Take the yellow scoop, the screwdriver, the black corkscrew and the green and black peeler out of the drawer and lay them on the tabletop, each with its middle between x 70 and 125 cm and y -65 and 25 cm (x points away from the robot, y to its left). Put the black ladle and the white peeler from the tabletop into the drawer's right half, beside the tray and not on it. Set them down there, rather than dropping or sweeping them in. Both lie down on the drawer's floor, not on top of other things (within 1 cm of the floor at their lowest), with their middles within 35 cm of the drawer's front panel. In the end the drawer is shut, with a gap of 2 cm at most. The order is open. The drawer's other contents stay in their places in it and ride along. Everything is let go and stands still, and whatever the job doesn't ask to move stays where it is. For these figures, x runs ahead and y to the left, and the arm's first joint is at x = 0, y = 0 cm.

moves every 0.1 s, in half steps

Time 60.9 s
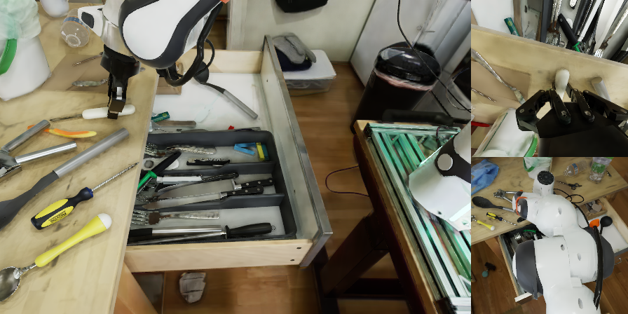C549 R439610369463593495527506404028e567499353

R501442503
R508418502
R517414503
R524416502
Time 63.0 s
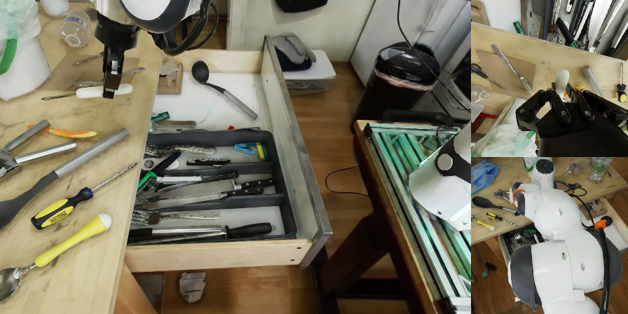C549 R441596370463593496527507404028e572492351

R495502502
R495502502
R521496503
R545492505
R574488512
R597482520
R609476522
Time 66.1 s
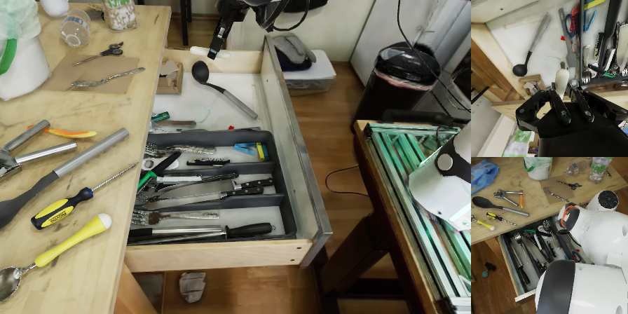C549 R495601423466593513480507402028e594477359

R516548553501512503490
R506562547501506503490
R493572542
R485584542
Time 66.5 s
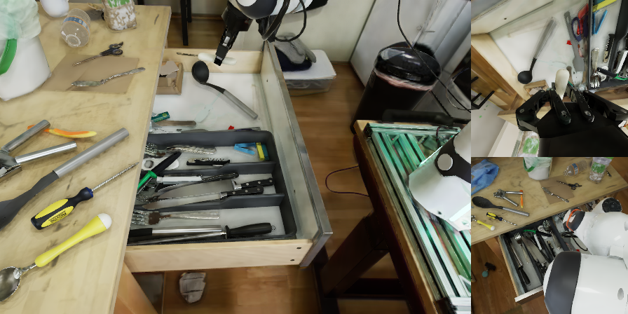C549 R498608428468593515476507403028e592480363

R482570536502496505490
R475576532502496505490
R469580526502496505490
R464590523502496505490
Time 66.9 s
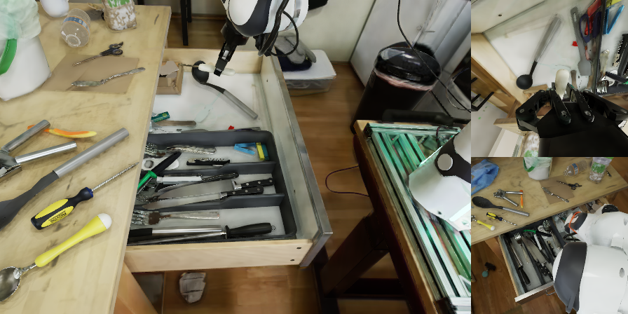C549 R498619432468593515476507403028e586486369

R466574520502498505490
R465580522500498504490
R465584522500498504490
R464592523501498507490
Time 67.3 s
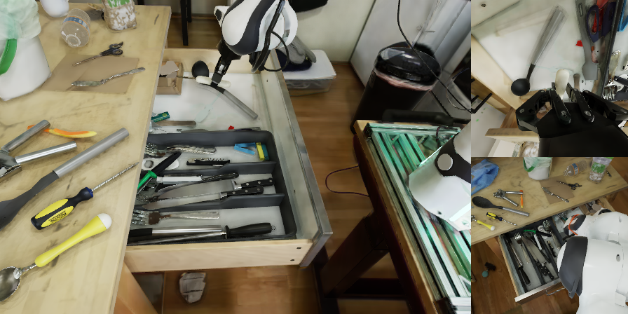C549 R495631433468594515476507403028e581494373

R469576522501498507490
R472582521502498505490
R475580520
R474578518502498505490
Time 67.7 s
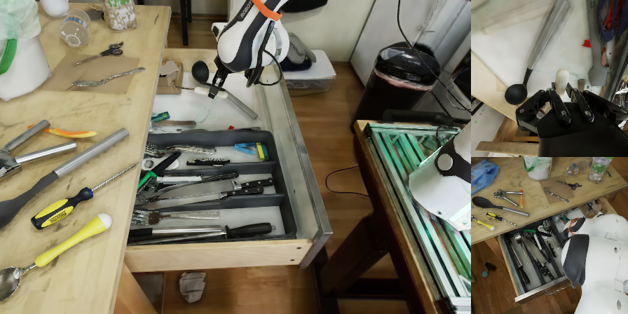C549 R493644434468593515476507403028e576504378

R477566517502496505490
R481558514502498505490
R485550514502498505490
R486542513502498505490
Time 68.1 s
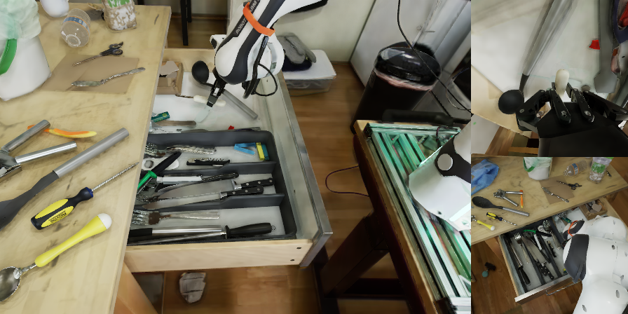C549 R492651435468593515476507403028e573510381

R487538511500498504490
R489530512
R489526512502496505490
R490524510502496505490
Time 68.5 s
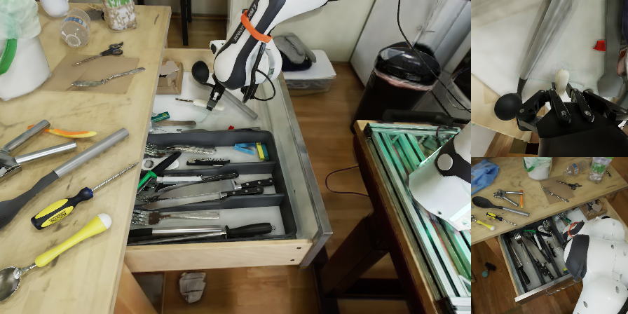C549 R491656435467593515476507403028e572514382

R491524509502496505490
R491524509
R492518509
R492512509
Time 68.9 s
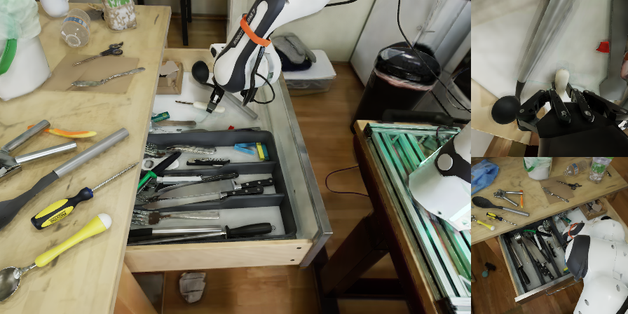C549 R491658435467593515476507403028e572516383

R492510509501498503517
R492508509501498503517
R493508508501498503517
R494508506501498503510
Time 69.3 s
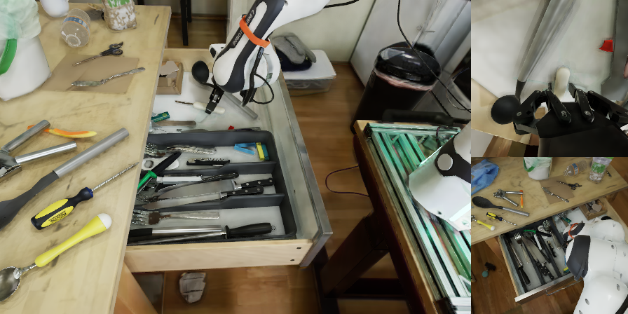C549 R491659436467593515477507403044e572517384

R498508503
R499506502
hold
hold
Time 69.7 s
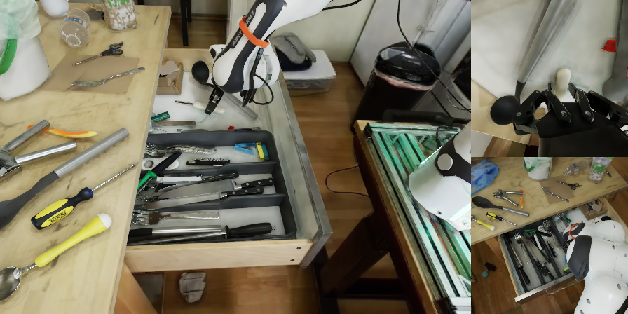C549 R490659436466593515477507403045e572518384

hold
hold
hold
hold
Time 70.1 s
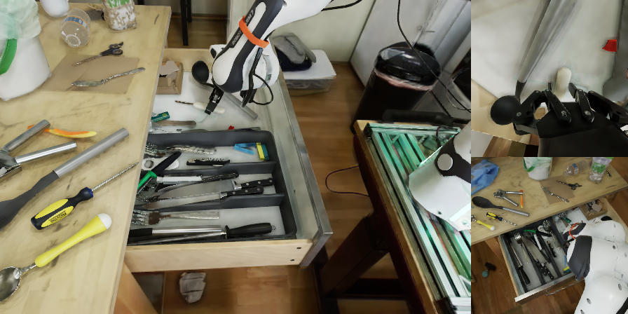C549 R490659436465593515477507403045e572517384

R504474497
R506448497
R513402493
R520362488
R537354450492494493489
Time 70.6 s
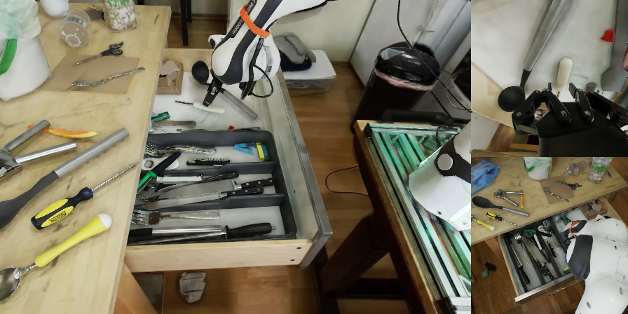C549 R488652438463592517477508403045e573514383

R555362414485488487489
R564402389480486482492
R567440377479484481500
R565468376480482479500
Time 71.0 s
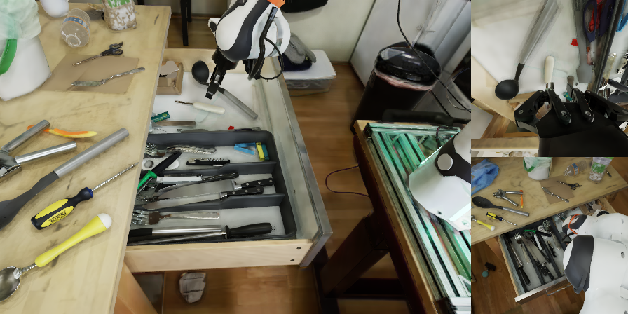C549 R492637426467594506484501401033e580498377

R555484402485486482500
R552488408486484483500
R550488407486484483500
R551486398483482481500
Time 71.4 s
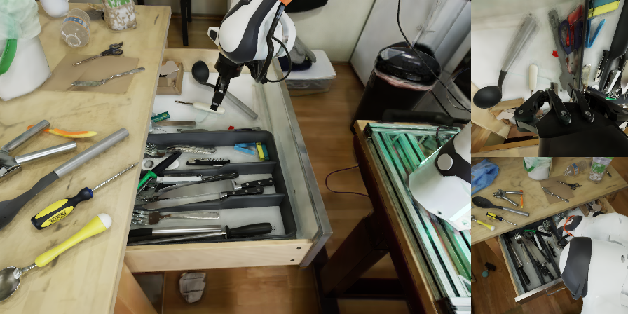C549 R496638414472596498490495401033e581494374

R546482418487486486500
R544482417488484484500
R547486412486484483500
R550490402483482481500
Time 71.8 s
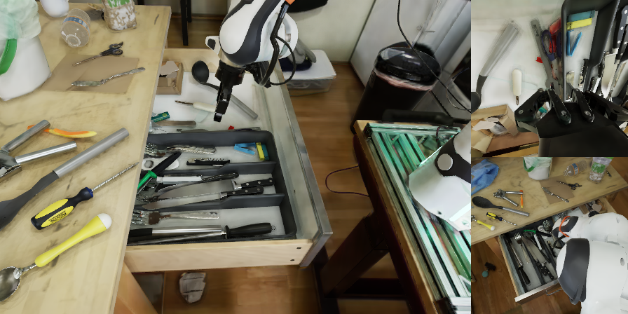C549 R499639402478597489497488401033e582492372

R544490422488484484500
R543496428493488487500
R541502436497492489500
R541506436499494490500
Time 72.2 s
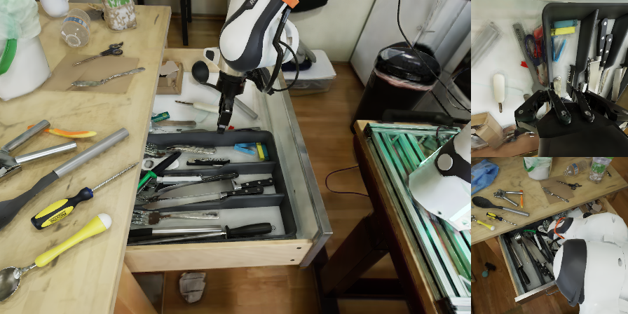C549 R502641389484597481503481402033e582491371

R537506443499496493500
R531502453501498494500
R526498471
R522498478
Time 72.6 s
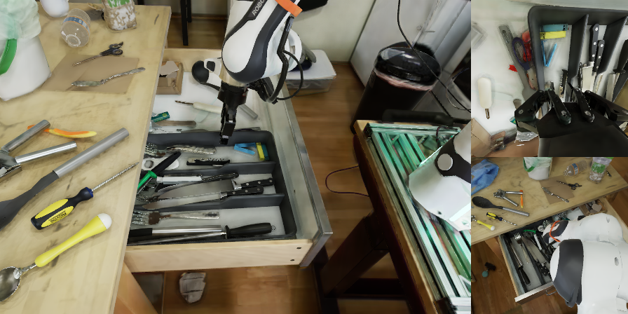C549 R504643383486597479506480402033e581491370

R520498481
R518500480
R519502479502504497500
R517504478502506497500
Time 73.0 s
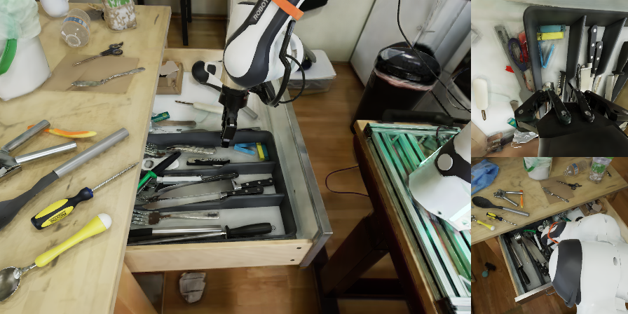C549 R505644380486597480507480402033e581491369

R516504479502506497500
R515504481502506497500
R512502486502506497500
R512500491502506497500
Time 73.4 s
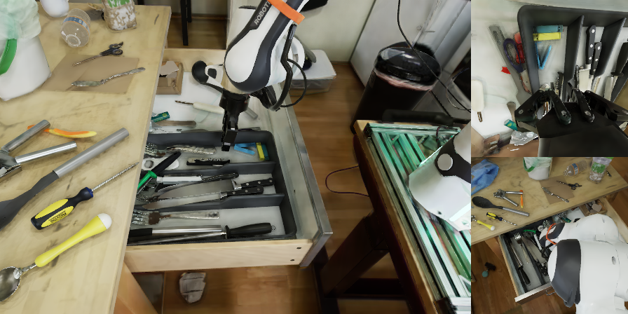C549 R505645379486597480507480402033e580491369

R512498495502506497500
R512496495502506497500
R512496495502506497500
R512496495502506497500
R512496495502506497500
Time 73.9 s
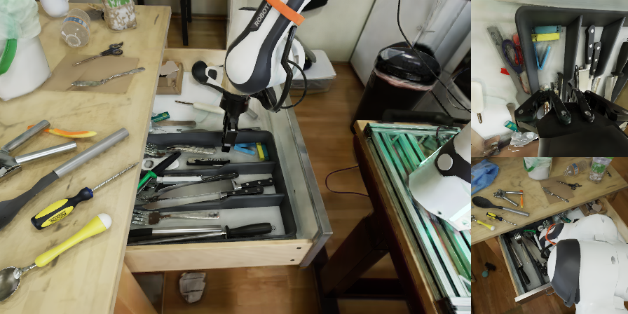C549 R506646378486597480506480402033e580492369

R510494499
R508492502
R507490504
R504490505
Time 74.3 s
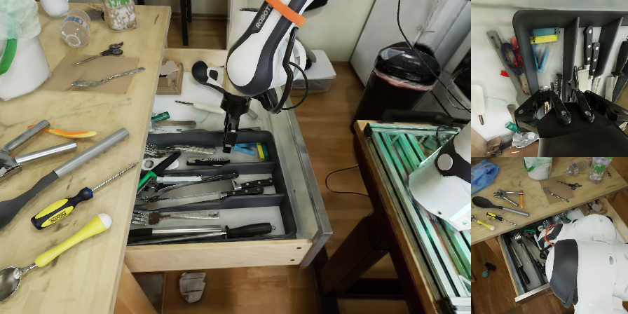C549 R506645378487597481504481402033e580491368

R503494502
hold
hold
hold
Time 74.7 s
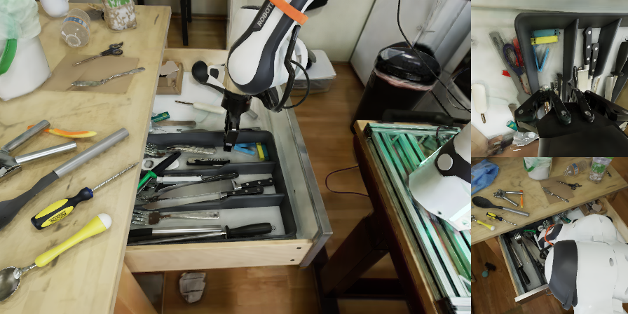C549 R507644378487597481504481402033e580490367

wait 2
R474506497504498500500
R447510493509500500500
R419516489515500502500
R398524486518500501500
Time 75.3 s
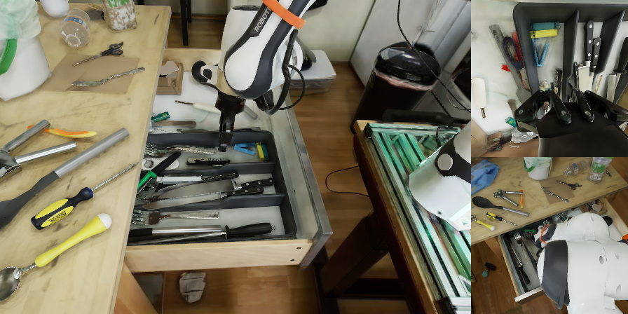C549 R502644377488598486504486401033e578491363

R397532488517500503500
R416558494512500502500
R437580501508502502500
R459584511
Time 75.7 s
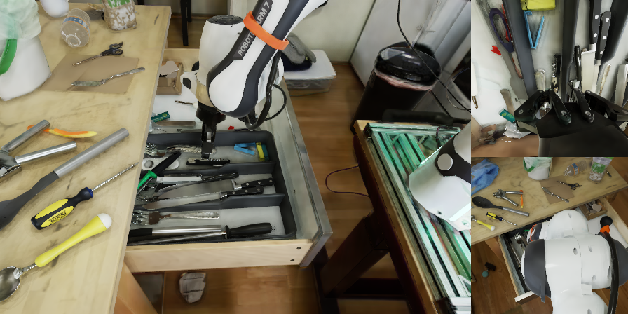C549 R492648373487599492504492400033e570496358

R471580516
R474570513
R475560509
R476544505
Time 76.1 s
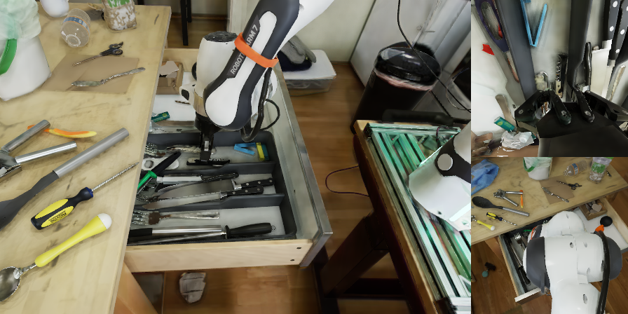C549 R490656374488599492504493400033e566502359

R479532504
R482524504
R484520505
R487518502501500503466
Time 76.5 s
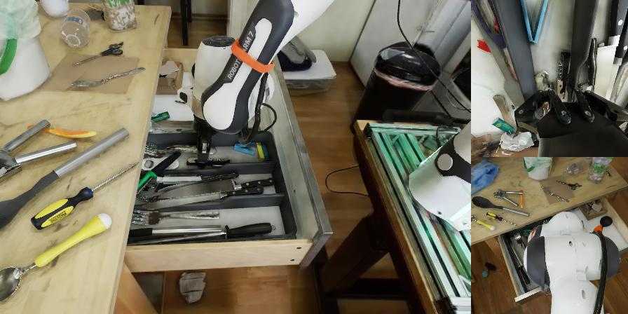C549 R489658375487599493504493400032e565504359

R493516501499500502466
R496514500500500500470
R499516497498500499478
R502516497498500499478
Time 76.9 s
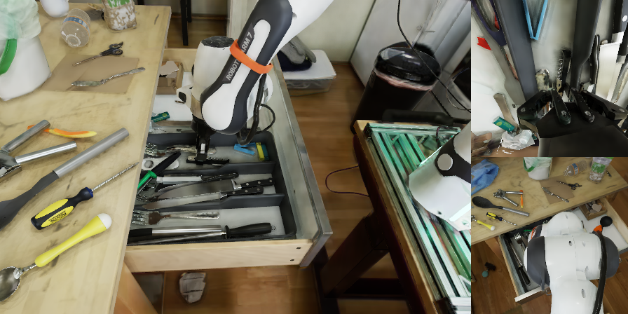C549 R488658375486599493504494400022e565504359

R502516497498500499478
R505490498
R509462500
R514426503
R520388505
R529378505
R539380504
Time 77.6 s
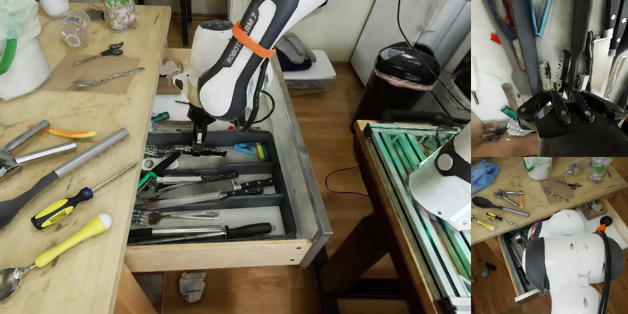C549 R485648377484599494504494400022e568499358

R544412499
R544444495
R541470493
R536482493
